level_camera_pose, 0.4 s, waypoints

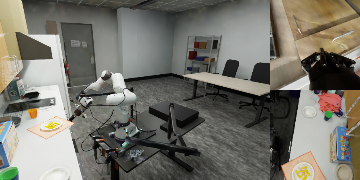R -707 802 1419, -61 51 -61, 47 -39 -79, 0. Camera 716, 0 30 95, 100 0 0
R323701605439551439547461421000

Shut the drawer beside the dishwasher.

R321701604438552442544461419000
